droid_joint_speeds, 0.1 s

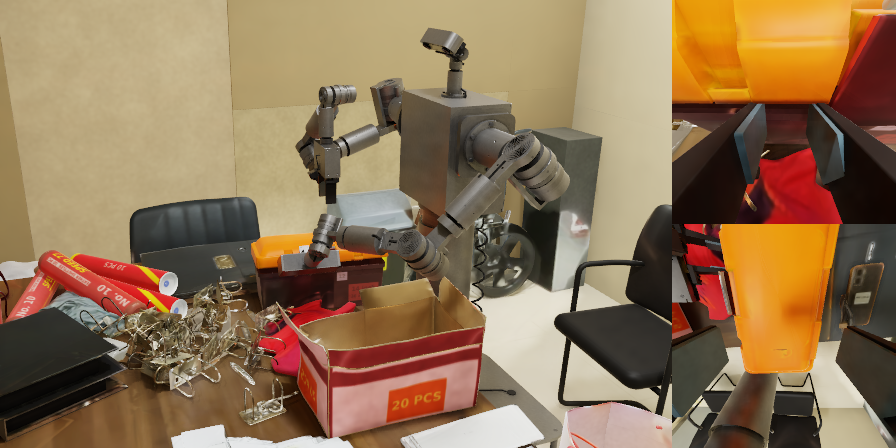R joints 165 -101 41 102 79 -132 -71, 303 -159 311, 1 7 -100, -12 -99 -7, 82. L joints -134 -93 162 -60 -92 43 64, 414 -47 141, -11 -83 -54, -99 12 0, 31. Camera 942 1680 934, -32 -88 -34, -94 34 0

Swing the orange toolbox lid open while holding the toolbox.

[0.00, 0.00, 0.00, 0.00, 0.00, 0.00, 0.00, 0.00, -0.10, 0.02, 0.09, -0.12, 0.02, -0.04, -0.22, 0.64]
